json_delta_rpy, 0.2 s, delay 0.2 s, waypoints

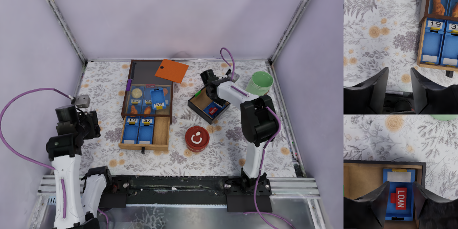R 420 -226 80, 48 -48 -73, -68 -73 3, 41. L 184 335 220, 71 6 -71, 9 -100 1, 39. Camera -174 -3 966, 49 3 -87, 1 -100 -2

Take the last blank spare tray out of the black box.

{"right": {"position": {"x": 13.9, "y": -7.3, "z": 9.4}, "rotation": {"roll": -1.5, "pitch": -3.0, "yaw": -0.8}, "grip": 0.46}, "left": {"position": {"x": 0.0, "y": 0.5, "z": 0.1}, "rotation": {"roll": 0.4, "pitch": 0.2, "yaw": 0.0}}}
